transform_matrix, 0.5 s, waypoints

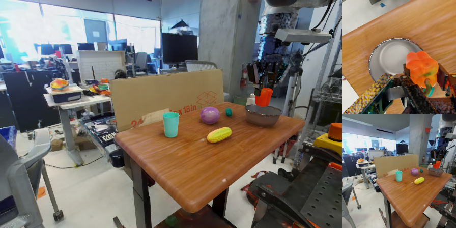R 510 -123 118, 2 1 -100, 36 93 1, 41. Camera 243 435 238, 77 -55 -34, -58 -81 0
matrix: -0.932 0.361 0.016 0.510 0.361 0.932 0.005 -0.123 -0.013 0.011 -1.000 0.118; gripper: 0.041

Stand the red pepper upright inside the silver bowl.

matrix: -0.945 0.326 -0.008 0.519 0.326 0.945 0.000 -0.163 0.007 -0.002 -1.000 0.053; gripper: 0.001
